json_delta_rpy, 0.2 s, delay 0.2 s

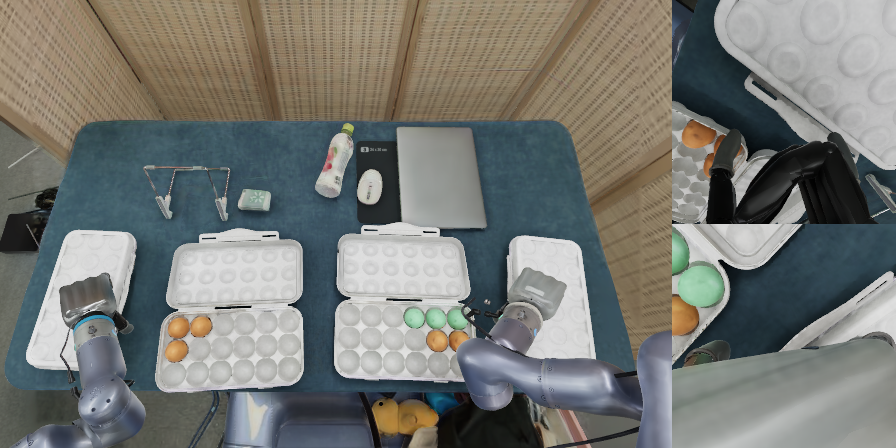R 348 -400 96, -1 0 -100, 70 -72 -1, 92, tips 3 71 140, 1 152 148, -17 76 98, -26 86 79, -42 85 69. L 334 425 93, 9 -15 -98, 80 60 -2, 92, tips 19 72 139, 31 154 148, 33 79 88, 40 87 67, 56 85 58. Camera 225 -19 858, 36 -1 -93, 0 -100 1

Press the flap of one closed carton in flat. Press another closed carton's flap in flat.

{"right": {"position": {"x": -6.2, "y": -0.1, "z": -0.2}, "rotation": {"roll": 1.2, "pitch": 6.6, "yaw": 3.6}, "grip": 0.98}, "left": {"position": {"x": -4.9, "y": -0.2, "z": 0.2}, "rotation": {"roll": -0.6, "pitch": 7.0, "yaw": -3.8}, "grip": 1.00}}
